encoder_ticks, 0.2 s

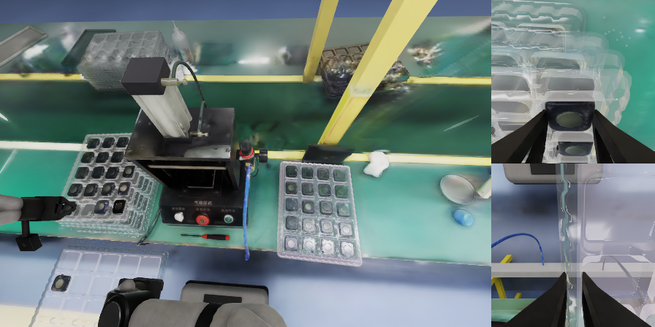R joints -60 14 -96 -104 -38 2 -68, 254 91 69, -1 -1 -100, 1 100 -1, 12. L joints -38 58 -42 -70 -109 -52 1, 458 434 79, 26 1 -97, -6 100 0, 38. Camera 350 -176 671, 43 7 -90, 6 -100 -5
1368,2210,954,870,1611,2073,1280,12,1612,2707,1573,1249,813,1451,2056,38

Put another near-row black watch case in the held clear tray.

1368,2210,954,870,1611,2073,1280,0,1612,2707,1573,1250,813,1451,2059,25
